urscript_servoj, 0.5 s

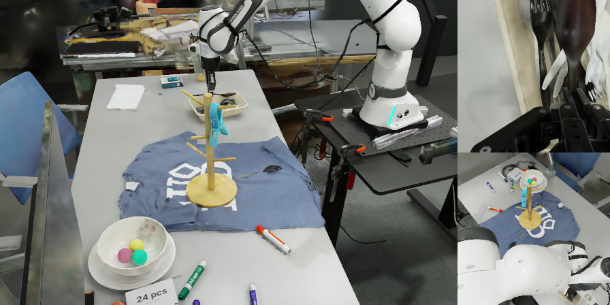R joints -35 43 -3 -101 5 146 -34, 522 -405 87, 2 0 -100, 13 99 0, 8. Camera 918 1086 892, -25 -78 -58, -95 30 0
servoj([-0.6072, 0.7476, -0.0584, -1.7694, 0.0942, 2.5398, -0.5951])
rq_move(232)

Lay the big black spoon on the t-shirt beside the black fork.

servoj([-0.5893, 0.6977, -0.0723, -1.8230, 0.0747, 2.5191, -0.5827])
rq_move(255)
